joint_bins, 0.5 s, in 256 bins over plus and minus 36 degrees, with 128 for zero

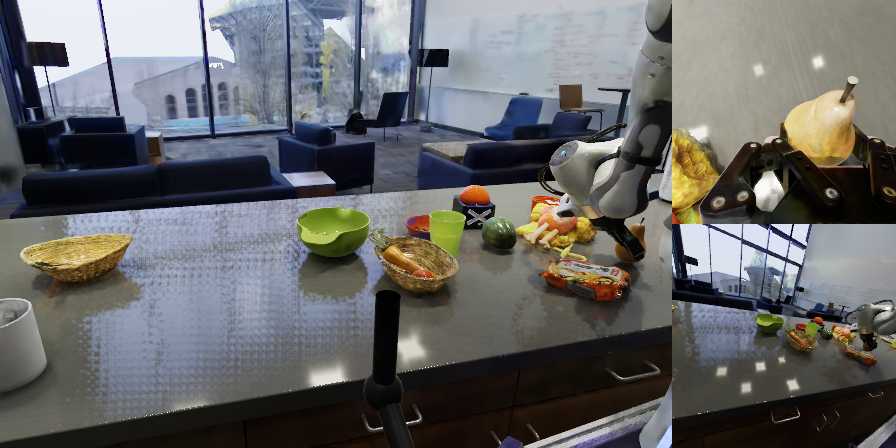R joints -15 13 -17 -135 -71 141 -37, 403 -374 34, -13 -68 -72, -93 33 -15, 63. Camera -257 660 475, 87 -34 -35, -36 -93 0

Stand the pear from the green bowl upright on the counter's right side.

129 128 127 128 127 128 129 65
